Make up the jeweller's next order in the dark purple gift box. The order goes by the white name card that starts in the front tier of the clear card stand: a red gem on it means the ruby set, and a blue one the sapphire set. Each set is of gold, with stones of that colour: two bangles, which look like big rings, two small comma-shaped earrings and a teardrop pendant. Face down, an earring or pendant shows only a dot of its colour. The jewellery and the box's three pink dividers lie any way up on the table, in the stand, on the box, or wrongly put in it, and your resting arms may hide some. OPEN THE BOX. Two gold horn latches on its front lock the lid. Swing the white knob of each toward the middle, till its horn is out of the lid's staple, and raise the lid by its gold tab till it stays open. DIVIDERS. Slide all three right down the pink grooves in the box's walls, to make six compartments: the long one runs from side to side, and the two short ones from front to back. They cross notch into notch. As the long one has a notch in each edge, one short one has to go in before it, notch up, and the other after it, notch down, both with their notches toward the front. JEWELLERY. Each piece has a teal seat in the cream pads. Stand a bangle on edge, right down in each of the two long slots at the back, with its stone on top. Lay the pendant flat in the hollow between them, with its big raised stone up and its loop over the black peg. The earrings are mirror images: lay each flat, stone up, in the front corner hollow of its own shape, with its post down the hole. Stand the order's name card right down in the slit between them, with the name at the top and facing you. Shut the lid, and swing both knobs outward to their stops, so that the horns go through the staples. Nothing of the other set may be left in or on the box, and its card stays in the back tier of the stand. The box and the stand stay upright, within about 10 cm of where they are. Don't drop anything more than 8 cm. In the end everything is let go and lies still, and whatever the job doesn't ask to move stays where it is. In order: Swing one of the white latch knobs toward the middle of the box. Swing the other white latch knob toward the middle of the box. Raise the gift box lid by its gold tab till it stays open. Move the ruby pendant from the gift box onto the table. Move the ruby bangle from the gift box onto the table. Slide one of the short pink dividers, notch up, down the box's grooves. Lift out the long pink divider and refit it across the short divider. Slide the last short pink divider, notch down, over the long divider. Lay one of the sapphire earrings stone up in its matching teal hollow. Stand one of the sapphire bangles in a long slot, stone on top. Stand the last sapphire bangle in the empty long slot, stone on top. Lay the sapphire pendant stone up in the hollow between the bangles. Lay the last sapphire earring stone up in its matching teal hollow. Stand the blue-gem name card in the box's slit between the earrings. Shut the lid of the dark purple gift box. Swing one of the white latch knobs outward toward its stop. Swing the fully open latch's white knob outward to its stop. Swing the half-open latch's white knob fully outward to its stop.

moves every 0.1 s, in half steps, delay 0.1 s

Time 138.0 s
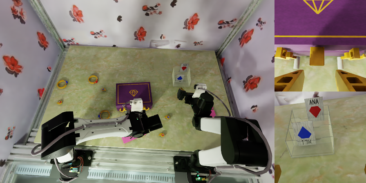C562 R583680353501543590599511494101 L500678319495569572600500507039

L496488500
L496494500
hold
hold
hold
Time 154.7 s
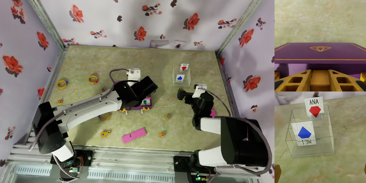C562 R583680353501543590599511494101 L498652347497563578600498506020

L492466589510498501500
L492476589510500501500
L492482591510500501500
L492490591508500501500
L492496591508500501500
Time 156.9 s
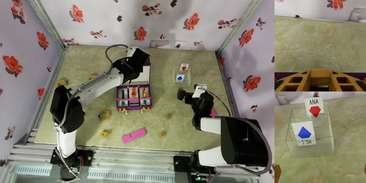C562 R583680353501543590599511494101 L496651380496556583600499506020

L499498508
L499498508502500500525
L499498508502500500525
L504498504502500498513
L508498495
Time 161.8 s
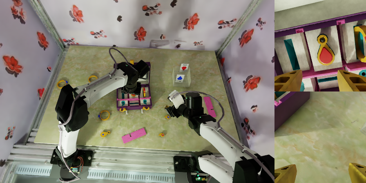C562 R548683332470576558574480565062 L496678347503597524599501486044

R401534369456396451500 L512510503494510498500
R411538368456396451500 L510510505496506498500
R417536370458396451500 L510508505496506498500
R423530375463400454500 L508510505
R429524381465404458500 L504508506
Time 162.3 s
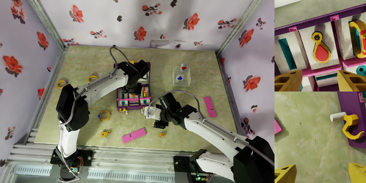C562 R520688312468593518509484598062 L497678347505598521598499482044

R457520403469424464500 L500504504
R481514423474444472500 L498500504
R506508445479468479500 L498498504
R519504459483482483500
R520502465485490487500
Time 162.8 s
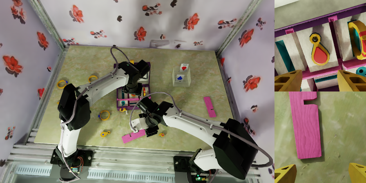C562 R508691300479598499468494595062 L498679347505598520598499481044

R518502469485492489500
R516502471487494491500
R514502473487496491500
R512502475487496493500
R511502479489498493500
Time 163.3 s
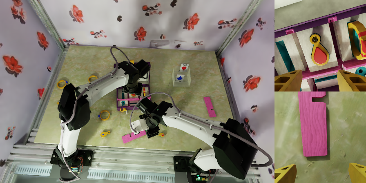C562 R509691298481598496465497594062 L498679347505598520598499481044

R509502485492498497500
R505500490
R502500496
hold
hold
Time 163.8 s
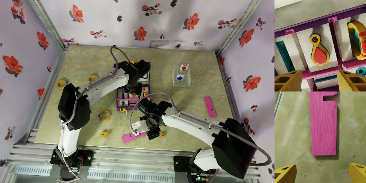C562 R510691295484598491464502593062 L498679347505598520598499481044

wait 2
L500506502
L500512502
L502526504500502504500
L505538508
L505544510
L507542510
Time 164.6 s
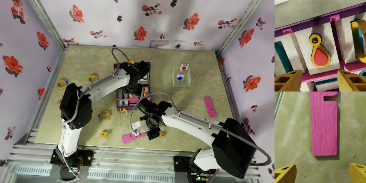C562 R510691295484598491464503593062 L498682347503598518598500481044

L505534510
L505528510
L505520510
L505516508
L503514508
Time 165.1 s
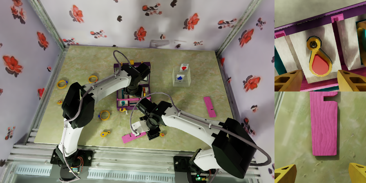C562 R510691295484598491464503593062 L498686347503598518598501481044

L502514506
L502514506
L502510504
L502504506
L500502504
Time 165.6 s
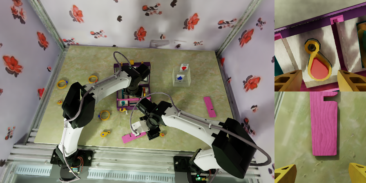C562 R510691295484598491464503593062 L498688348504598518598500480044

hold
hold
hold
hold
L498500500500500502479
L498500500500500502479
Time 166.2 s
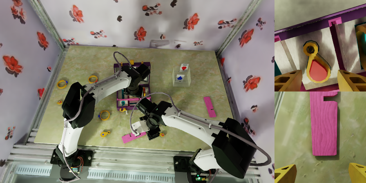C562 R510691295484598491464503593062 L499688348504598519598500480039

L496500500500500502489
L500500498498500500495
L500500498498500500495
L500500498498500500495
R500492500504512496464 L500500498500500500505
R500486502506522494464
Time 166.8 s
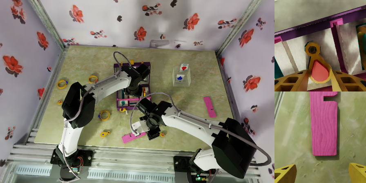C562 R510691295484598491464503593053 L498688348504598519598500480028

R501466508515550491482 L500494498
R501448512523574490500 L500486498
R503428516532596496500 L500466498
R508416522536612501500 L502446500
R516424533535622512500 L502428500
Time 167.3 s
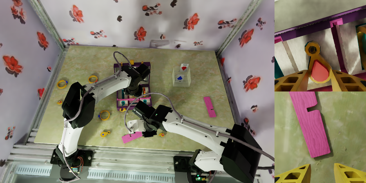C562 R507685296484599505494494600026 L498687348504598519598500480028

R523434546533628520500 L500420500
R528460588534630528500 L475434490496486502500
R531478622535628536500 L453450481494472504500
R523496655539626543500 L410466472492440505500
R522510677542626549500 L380464470496414502500
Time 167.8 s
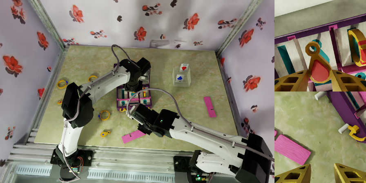C562 R511675308485593532561483578026 L497679349503598519599500486028

R518522677542618549500 L355472466502396500500
R514518673546612553500 L354476472510386499500
R512502642543590545500 L364502479514386499500
R510490612539572539500 L381526490518390499500
R509478574532548528500 L412530500520410499500
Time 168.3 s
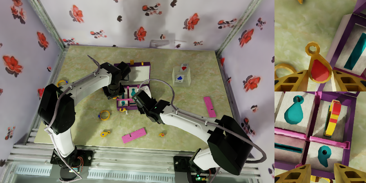C562 R515682335492583555597493524026 L466684341487599509589507545028

R508472552525532518500 L436520506522430498500
R511474535519522511500 L473506518524456496500
R514478529517518507500 L491502521524474494500
R514482527514516503500 L499508520522486496500
R516482525514516503500 L499516516518490497500
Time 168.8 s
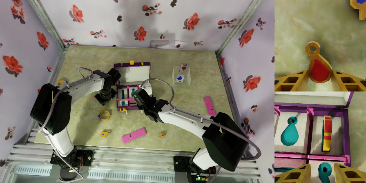C562 R515681339491579561599501513026 L455694339483598507569507572028

R514486521512514501500 L499510514516492499500
R509490513508510499500 L499506514514494499500
R507496508504504500500 L499498514512494499500
R502498502 L497498510510494501500
L497498510510494501500
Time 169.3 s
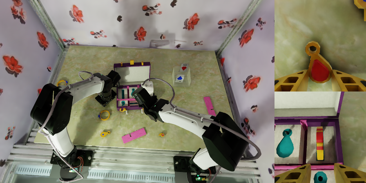C562 R517679342495575566600501506026 L455697339484598509568504574028

L497496510510496501500
L497496508508496501500
L497496508508496501500
L497498508508496501500
L496496506508496501500
L496496506508496501500
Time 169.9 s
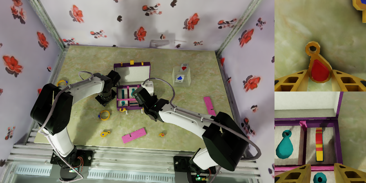C562 R517679342495575566600501506026 L455697340484598510567504574028

L496496506506496502500
L496496506506496502500
L496496504506498502500
L496496502
L496496500
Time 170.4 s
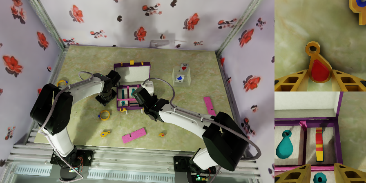C562 R517679342495575566600501506026 L455697341484598512567502575028

L494496498
R496504502 L494496498502498502514
R494506504 L494496498502498502513
R493508509 L496494500502498502508
R491508511 L496492500
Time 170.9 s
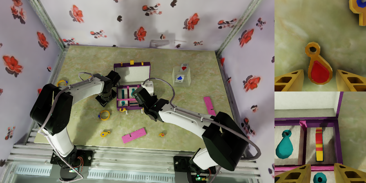C562 R517679342495575566600501506026 L455698341484598512567501575040

R491504511 L496480500
R493500509 L498468500
R495500508 L498446498500504498500
R494500506 L498424496498508496500
R495502508 L491416491497528486500
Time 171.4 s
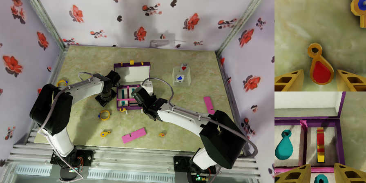C562 R516680343496575566600501506026 L454696341483598513566502575040

R495504512 L485420481494548478500
R495510518 L478432465492570472500
R496516522 L479446451492588468500
R496518526 L484454445498600466500
R496518526 L490452447507608463500
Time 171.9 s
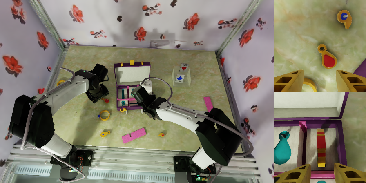C562 R516683345496576565600500506026 L448684340498598518584492554040

R494512525 L497446452522612464500
R493506519 L503442458534614464500
R493502513 L505442464546614467500
R493498509 L506440468554614470500
R495498508 L508438473566612475500
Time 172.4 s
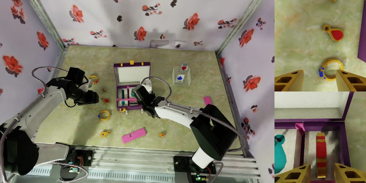C562 R516685348496576565600500506026 L442676331524594523597475499040

R496498506 L508434477577610479500
R498500506 L511434479585606486500
R498500504 L511432483589602490500
R498500502500500502481 L517440491580586492500
R498500500500500500481 L522448496566570493500
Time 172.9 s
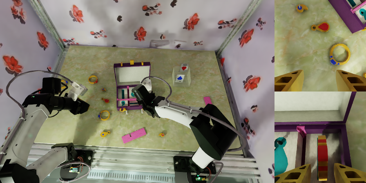C562 R515685349495575566600501506021 L438668324545581538580483442040

R500500500500500500492 L528458500546552493500
L530464504531536490500
R500492500 L528468504523524488500
R500484500 L524470504519518489500
R500462500 L524472504517516487500
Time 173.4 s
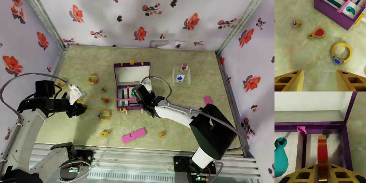C562 R515685349495575566600502506010 L439665323552575541566496425040

R502442498 L522472504515514487500
R502428494 L520476505511510487500
R503416492 L516480505509508489500
R525406490500512502500 L512484505505504492500
R549406487498522502500 L506490504504502496500
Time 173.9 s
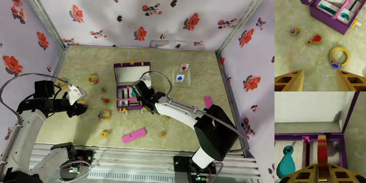C562 R514677351495575566600501506010 L441662323557570542561498421040

R595422483496542498500 L502494502
R635436482494560496500 L500496502
R653490481493568492500
R655536479497570492500
R633566475497560492500
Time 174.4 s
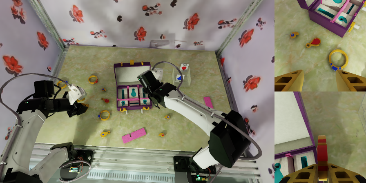C562 R530667352509575565598505481010 L442661323559569543560498420040

R612580472499552490500
R571558483504536494500
R541550491508524495500
R526552492506514496500
R523558490504512494500
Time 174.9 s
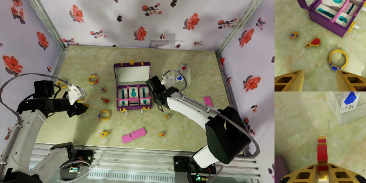C562 R544679349524577560591503460010 L442661323559569543560498420040

R521548490504510494500
R521538490504508494500
R521520490504508494500
R521512490504508494500
R523510488501508492500
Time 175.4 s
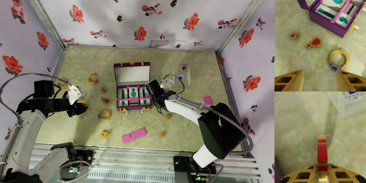C562 R544685349524576560591504459010 L442661323559569543560498420040

R525512486499508490500
R525514484499508490500
R527514484499508490500
R523512486499508492500
R513504491500506494500
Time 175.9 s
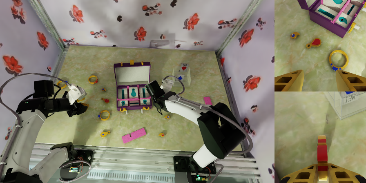C562 R545686349526575560590503457010 L442661323559569543561498420040

R508500495
R504500496
R502502496
R500502496
R500504496
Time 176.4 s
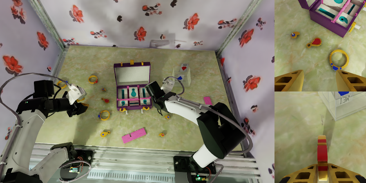C562 R547686348529574561589502455010 L441661323558569543561498421040

R500504496
R500502496
R500502496
hold
hold
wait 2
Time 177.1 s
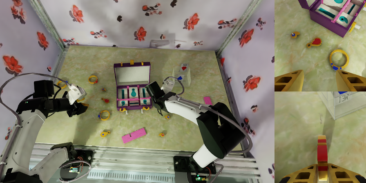C562 R547687348530574560589501455010 L441661323558569543561498421040

R498500500500498502513
R498498500500498502513
R498498500500498502508
hold
hold
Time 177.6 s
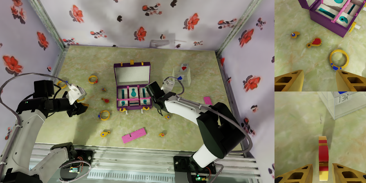C562 R547687348530575560589501455022 L441661323558569543561498421040

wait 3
R498486500
R496470502
R494442500500498500500
R490412499500496500500
R477412490494480494540
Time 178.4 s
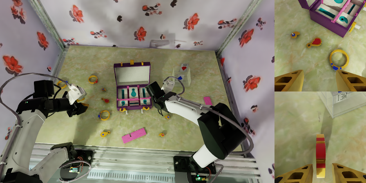C562 R547685347530576558589499455022 L441661323558569543561498421040

R472430472483464487540
R462462443464438474520
R449482423451418465500
R438484414447404462500
R436480410447396462500
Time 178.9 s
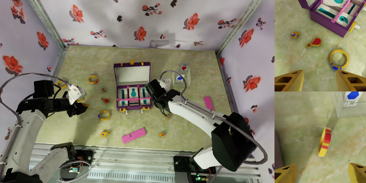C562 R542677341523582553597483484061 L441661323558569543561498421040

R438480410449390463500
R441482408449388463500
R441492406452386467500
R439500404452384469500
R441512400452382473500
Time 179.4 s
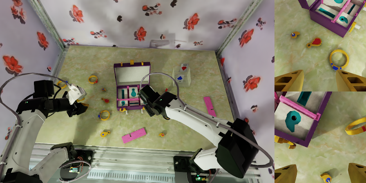C562 R528678327512592537578468554061 L441661323558569543561498421040

R439520400454382477500
R439530400455382481500
R439540400453380481500
R441544402453384483500
R443542402455386487500
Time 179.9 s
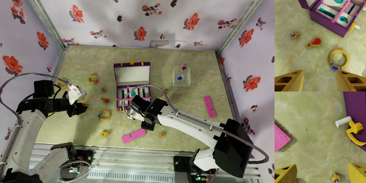C562 R514685309507598519517481597061 L441661323558569543561498421040

R452528421464408495500
R463516436470430498500
R477506460478456500500
R486500473484474499500
R490498479488486497500
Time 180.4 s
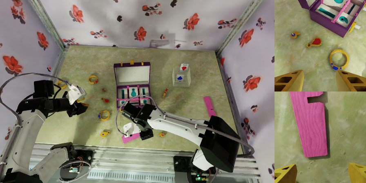C562 R507691297505600505470496595061 L441661323558569543561498421040

R493496480490492497500
R493496482490494497500
R495498482490496497500
R497498484492498499500
R501500488494498498500
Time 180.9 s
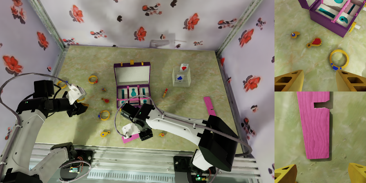C562 R505691296505600503466499594061 L441661323558569543561498421040

R501500492
hold
hold
hold
hold
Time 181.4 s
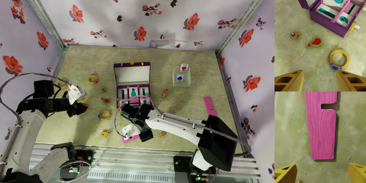C562 R506691294506600500465502594061 L441661323558569543561498421040

R500506502
R500512502
R502530506
R507546508502502500500
R507554508
R505554508
R497540510504502504500
R495532512504502506500
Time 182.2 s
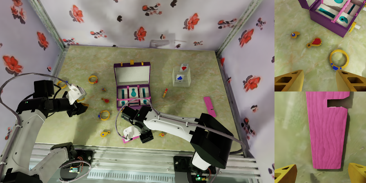C562 R507698293509600499465504593061 L441661323558569543561498421040

R497522512504502506500 L503490488492504499489
R501518508504502504500 L508482475484506495489
R503514508 L520458438461514489495
R504514506 L529442402443522482500
R504514506 L549434374426526473500
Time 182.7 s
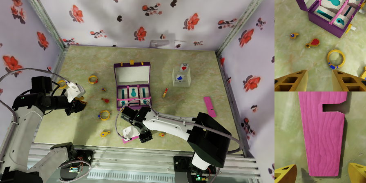C562 R506699294507600500464503593061 L442656322559571537559493419030

R504514506 L566436357415528466500
R504510506502502502471 L598464377411526464500
R501506508502502502471 L622486405412522468500
R506506504502502500485 L638510444414516478500
R508506501500502498495 L643522478417508488500
